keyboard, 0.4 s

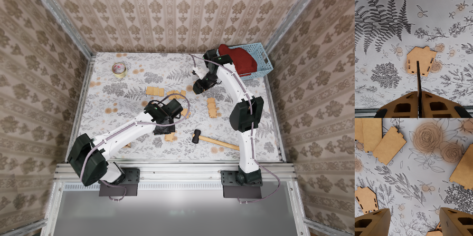R 130 766 435, -31 95 0, 77 25 59, 45. L -51 745 197, 7 100 5, 99 -7 9, 2. Camera 850, 1 94 33, 100 -1 0

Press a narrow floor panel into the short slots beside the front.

R> d12 f20 w28 i2 e14 l8 x1 L> f1 x2
